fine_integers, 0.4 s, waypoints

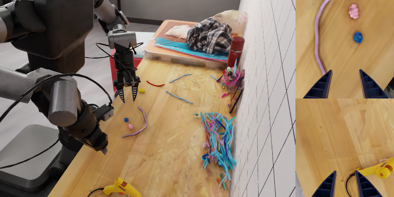R 280 -307 162, 10 32 -94, 95 -31 0, 29. L 224 91 75, 16 -26 -95, -83 -56 1, 42. Camera 614 -822 831, -24 76 -61, 95 30 -1
28008,-30721,16208,-23557,-17133,-4021,2897,22411,9056,7529,26075,-13904,4052,4199

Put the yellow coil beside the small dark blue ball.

27988,-30732,16188,-23551,-17133,-4008,2841,22031,19183,7685,29370,-8501,3415,4258
